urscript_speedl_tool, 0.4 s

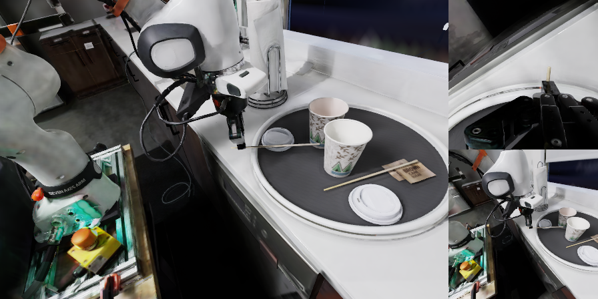R -14 372 424, 8 100 -1, 5 1 100, 3. Camera 447, -10 67 74, 99 15 0

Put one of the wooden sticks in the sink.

speedl(in_tool([0.151, 0.158, -0.064, 0.04, -0.01, -0.14]), a=5)
rq_move(255)
